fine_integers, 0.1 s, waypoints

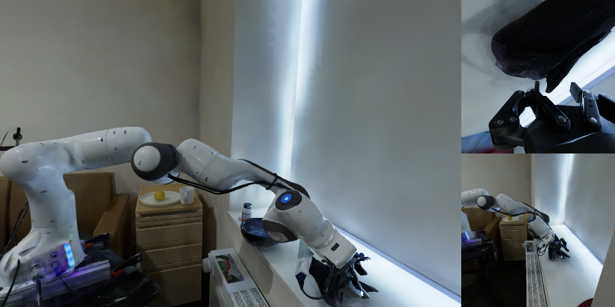R 785 479 45, 49 48 -73, -19 88 44, 58. Camera 832 -208 484, -60 79 -14, 80 60 2
78517,47856,4526,-837,25029,6678,5811

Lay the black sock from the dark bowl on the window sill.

78196,46945,5917,-841,25145,6742,5812
